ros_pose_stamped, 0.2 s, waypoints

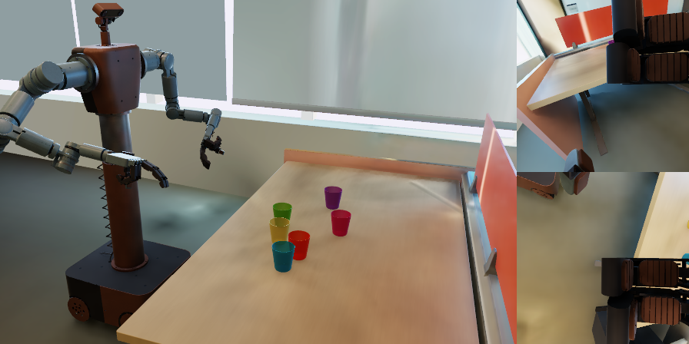R 443 -431 207, -4 -14 -99, -96 27 0, 144, tips -78 -42 124, -125 -203 92, -100 -217 86, -14 -82 62, 6 -92 53. L 362 368 87, 83 32 -46, 31 -95 -11, 147, tips -81 47 121, -118 210 87, -92 222 82, -12 83 61, 8 92 53. Base. Head 0 37. Camera 1464 -1707 842, -37 87 -34, 92 39 0
right_pose: {position: {x: 0.4430, y: -0.4311, z: 0.2068}, orientation: {x: 0.603, y: -0.794, z: 0.043, w: 0.060}}
right_gripper: {position: 0.1443}
right_thumb: {thumb_x: -0.0784, thumb_y: -0.0424, thumb_z: 0.1236}
right_index: {index_x: -0.1250, index_y: -0.2031, index_z: 0.0923}
right_middle: {middle_x: -0.1003, middle_y: -0.2167, middle_z: 0.0863}
right_ring: {ring_x: -0.0141, ring_y: -0.0815, ring_z: 0.0615}
right_little: {little_x: 0.0055, little_y: -0.0917, little_z: 0.0527}
left_pose: {position: {x: 0.3622, y: 0.3679, z: 0.0867}, orientation: {x: -0.849, y: -0.107, z: -0.502, w: 0.125}}
left_gripper: {position: 0.1465}
left_thumb: {thumb_x: -0.0810, thumb_y: 0.0473, thumb_z: 0.1207}
left_index: {index_x: -0.1180, index_y: 0.2103, index_z: 0.0868}
left_middle: {middle_x: -0.0924, middle_y: 0.2224, middle_z: 0.0821}
left_ring: {ring_x: -0.0121, ring_y: 0.0825, ring_z: 0.0610}
left_little: {little_x: 0.0083, little_y: 0.0918, little_z: 0.0528}
base: {forward: 0.0000, left: 0.0000, turn_left: 0.000}
head: {pan: 0.000, tilt: 0.653}

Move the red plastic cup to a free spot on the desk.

right_pose: {position: {x: 0.4429, y: -0.4310, z: 0.2066}, orientation: {x: 0.603, y: -0.794, z: 0.042, w: 0.060}}
right_gripper: {position: 0.1447}
right_thumb: {thumb_x: -0.0786, thumb_y: -0.0426, thumb_z: 0.1236}
right_index: {index_x: -0.1255, index_y: -0.2039, index_z: 0.0915}
right_middle: {middle_x: -0.1005, middle_y: -0.2170, middle_z: 0.0859}
right_ring: {ring_x: -0.0141, ring_y: -0.0816, ring_z: 0.0617}
right_little: {little_x: 0.0055, little_y: -0.0918, little_z: 0.0528}
left_pose: {position: {x: 0.3619, y: 0.3677, z: 0.0866}, orientation: {x: -0.849, y: -0.107, z: -0.501, w: 0.125}}
left_gripper: {position: 0.1458}
left_thumb: {thumb_x: -0.0806, thumb_y: 0.0470, thumb_z: 0.1207}
left_index: {index_x: -0.1180, index_y: 0.2104, index_z: 0.0867}
base: {forward: 0.0100, left: 0.0018, turn_left: 0.000}
